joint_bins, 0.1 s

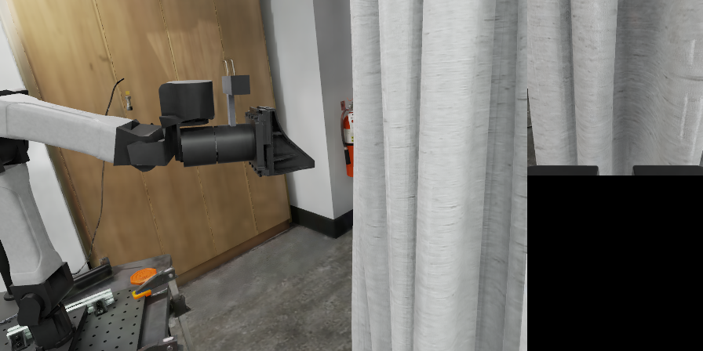R joints -17 91 70 14 -18 -4, 496 -97 296, 99 3 -12, 3 -100 2, 0. Camera 337 -624 469, 15 94 -31, 96 -21 -16

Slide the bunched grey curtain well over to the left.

127 132 129 135 127 130 0
